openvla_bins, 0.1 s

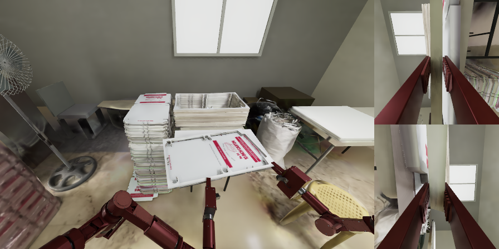R 516 244 760, -33 -54 78, 1 -82 -57, 17. L 112 301 671, 12 -56 82, -1 83 56, 17. Base. Head 0 34. Camera 698, 0 -82 -58

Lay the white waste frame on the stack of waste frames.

129 115 123 128 130 129 7 128 114 126 128 130 129 5 128 128 128 128 128
